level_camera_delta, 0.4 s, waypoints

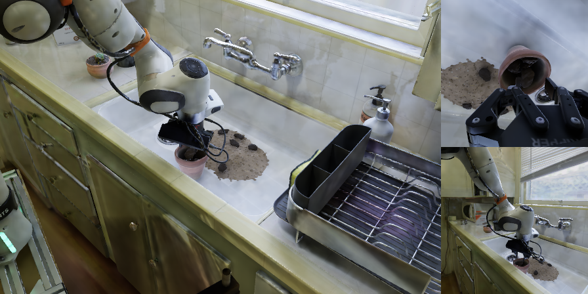R -99 785 971, -10 95 31, -96 -17 24, 43. Camera 918, 0 63 78, 100 0 0

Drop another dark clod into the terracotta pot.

R491491499500497499505
